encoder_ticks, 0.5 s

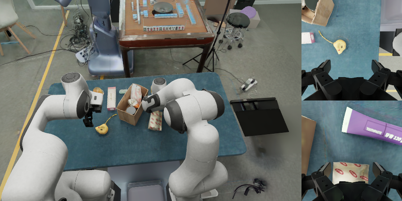R joints 12 21 2 -131 -1 152 -22, 513 -122 46, 0 0 -100, -14 -99 0, 85. L joints 0 -41 -1 -153 0 112 45, 329 246 310, 0 1 -100, -100 1 0, 85. Camera -129 -33 1147, 55 -4 -83, -5 -100 1
2180,2287,2072,554,2031,3778,1794,85,2047,1583,2036,311,2044,3317,2564,85

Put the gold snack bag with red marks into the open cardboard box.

2188,2319,2067,550,2025,3815,1812,85,2047,1583,2036,311,2044,3317,2564,85
